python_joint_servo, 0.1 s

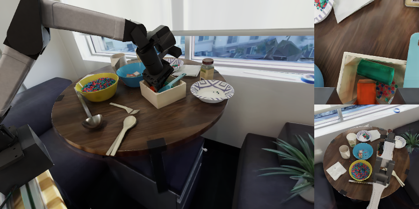R joints -24 138 118 -46 -20 -13, 497 -174 22, 49 15 -86, -6 -98 -20, 26. Camera 137 -587 335, 54 62 -58, 70 -70 -10
arm.servo_j([-0.427, 2.409, 2.065, -0.807, -0.344, -0.236])
arm.gripper.move(0.026)

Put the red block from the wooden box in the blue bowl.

arm.servo_j([-0.430, 2.398, 2.066, -0.811, -0.343, -0.221])
arm.gripper.move(0.000)
